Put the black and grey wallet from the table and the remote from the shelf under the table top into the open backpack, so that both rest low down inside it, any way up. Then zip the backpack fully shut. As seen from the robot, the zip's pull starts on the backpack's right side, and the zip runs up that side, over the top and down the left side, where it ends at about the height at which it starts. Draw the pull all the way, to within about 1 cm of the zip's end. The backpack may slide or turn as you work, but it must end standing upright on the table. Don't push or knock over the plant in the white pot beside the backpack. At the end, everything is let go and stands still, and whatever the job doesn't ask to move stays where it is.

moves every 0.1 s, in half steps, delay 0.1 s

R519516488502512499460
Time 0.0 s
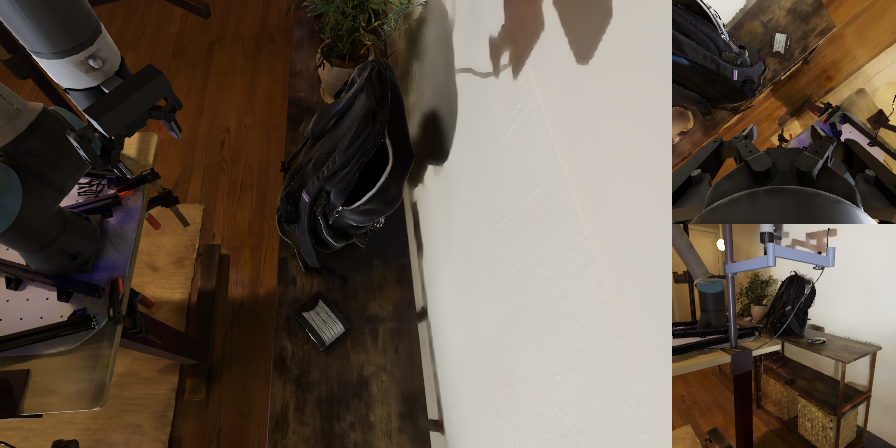C564 R431614335502600500439501420085

R537534479503526498460
R566562461505548496463
R583578454504560495477
R596590444506568495491
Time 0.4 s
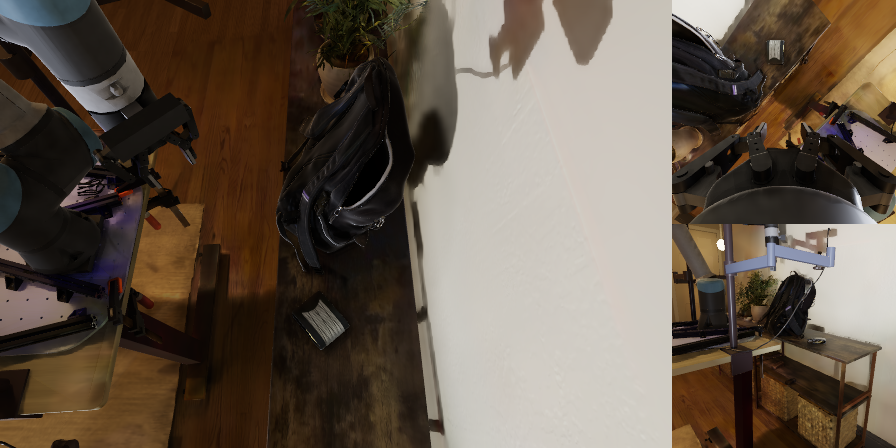C564 R440621331504600500425503434050

R597592443506570495500
R597596443508572494500
R597598443506572495500
R595602447506570495500
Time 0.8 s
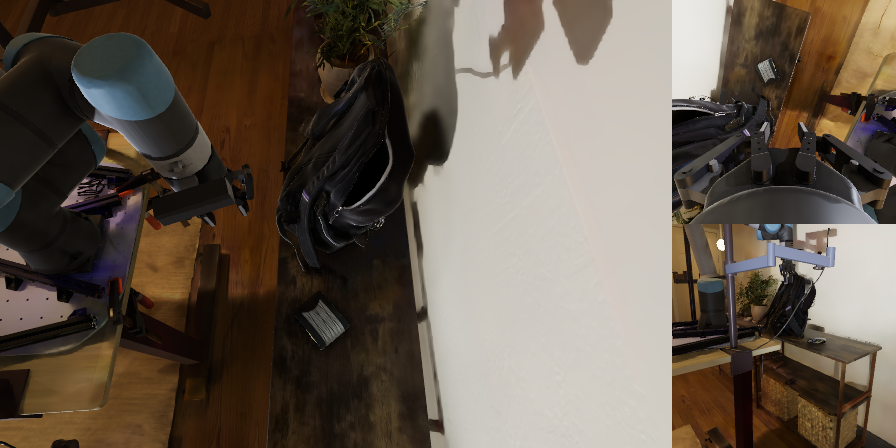C564 R458637320509600501404509473045

R594604448506568495500
R590610453506568495500
R587612455506566495500
R583620464506564495500
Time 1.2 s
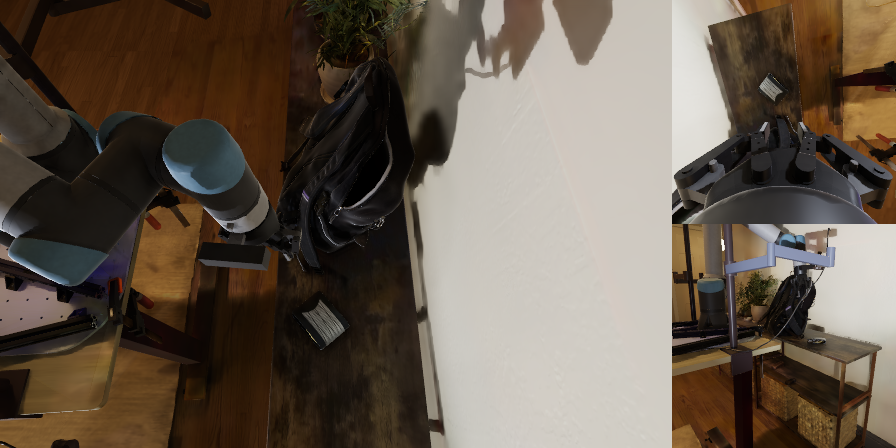C564 R476656311513599500402513517045

R580622469505560494500
R571632481505556496500
R565634485505550496500
R558634493505546496500
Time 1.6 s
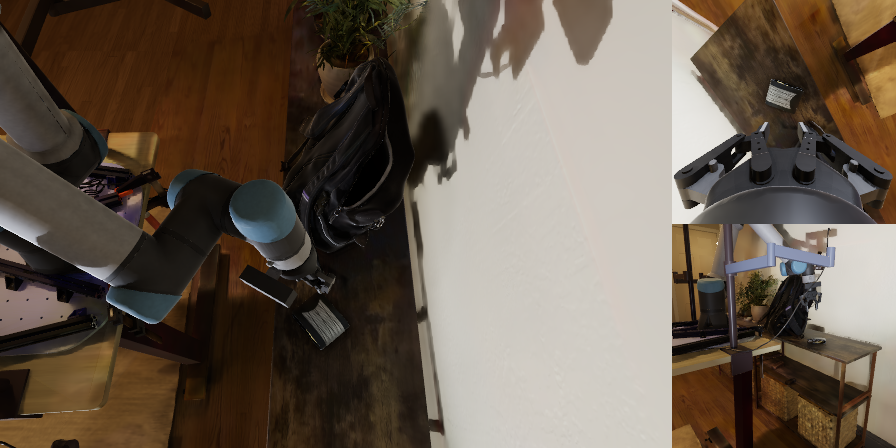C564 R490679305516599497417515553045

R554628494505544496500
R539600498503534498500
R527574499502524499500
R511538501500510500500
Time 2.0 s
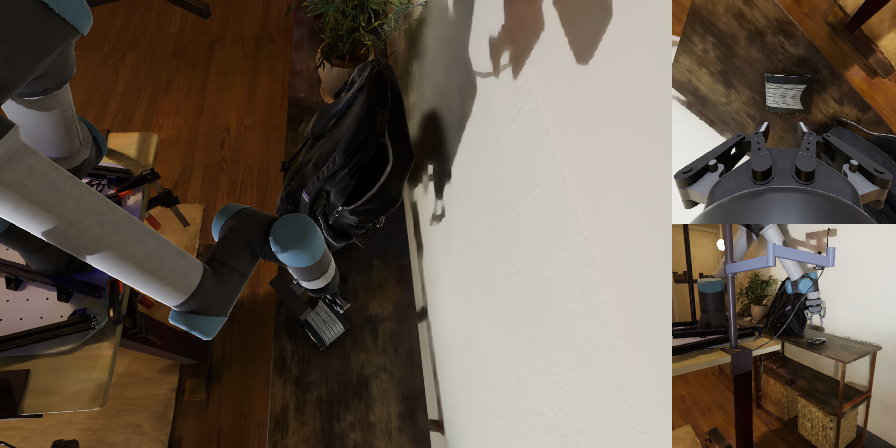C564 R500699304518598495433516573045

R504518502
R497504502
R497502502
R497502502
R497504502
R497502502
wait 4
R509522508500502500500
R518546517
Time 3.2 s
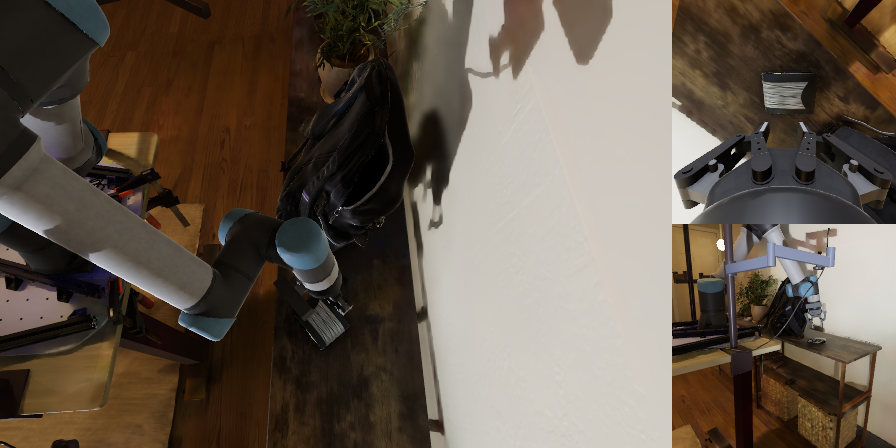C564 R501703304518598495435516575045

R521562517
R517562512500502500500
R509560505
R505560504
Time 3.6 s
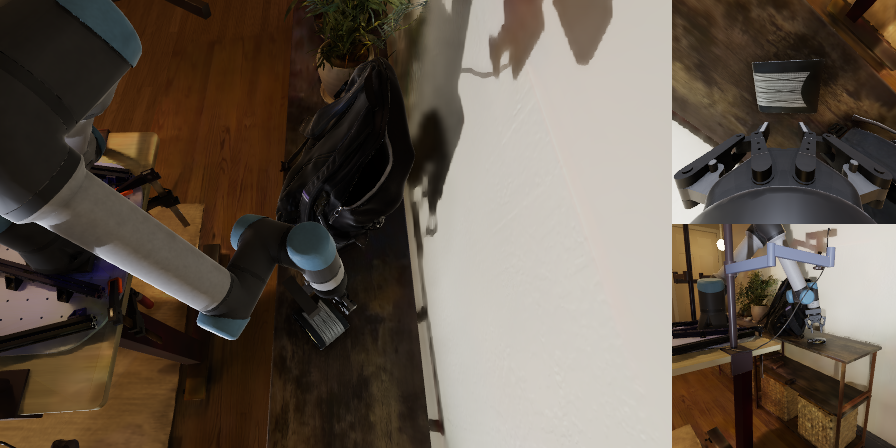C564 R504713307518598494436516575045

R490540487500496500500
R479520473500492500500
R466504453500482500500
R460500442500474500500
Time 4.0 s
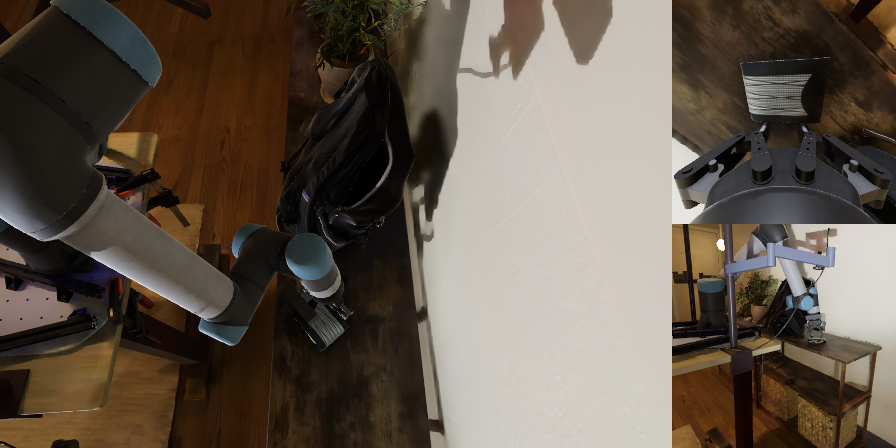C564 R501720304517598495434515573045

R460498432500474500500
R465498429502478499500
R472498425500490497500
R476498423
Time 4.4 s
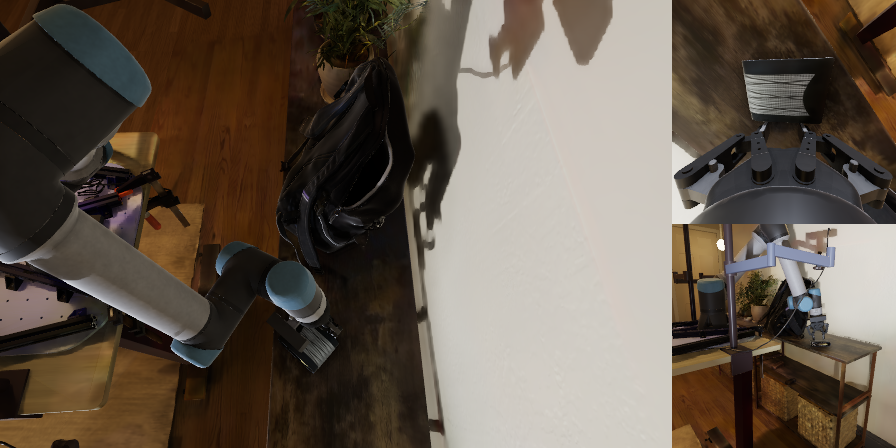C564 R494720293518598498423515562045

R480496422499510498500
R484496421500516500500
R486496423500528500500
R484498421500532500500
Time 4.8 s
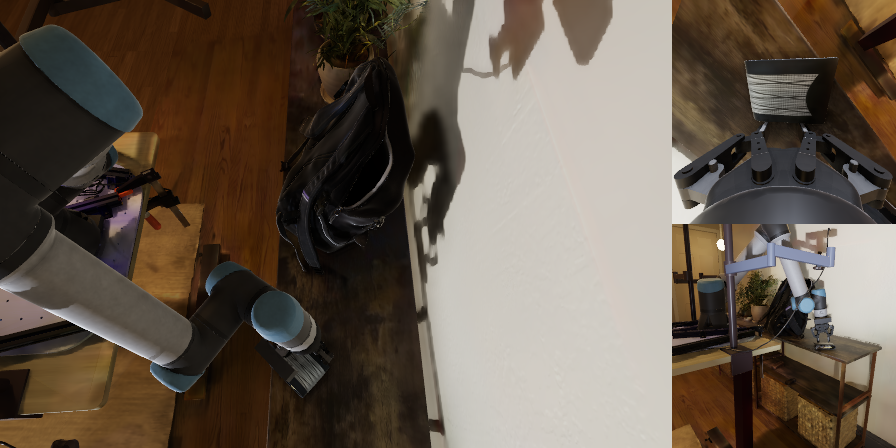C564 R490720279518598497427515567045

R484500427500536500500
R485500431500536500500
R483500439500538500500
R482502443500538500500
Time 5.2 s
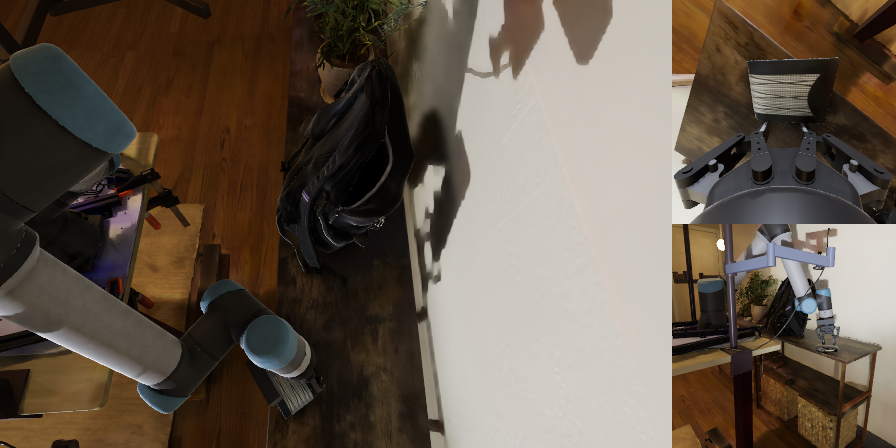C564 R488720267517598493443515581045

R480502448500538500500
R478502449500538500500
R480502455500534500500
R481502459500530500500
